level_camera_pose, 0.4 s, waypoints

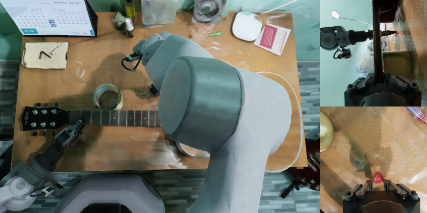R 40 857 205, 6 100 -7, 66 1 75, 25. L -189 779 112, 63 1 77, -1 100 -1, 20. Camera 869, 4 98 18, 100 -4 0
R510714301506600493566501575025 L453695278563501577499600499020

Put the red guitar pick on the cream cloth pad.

R505706302505600493566502575021 L453695278563501577499600499000
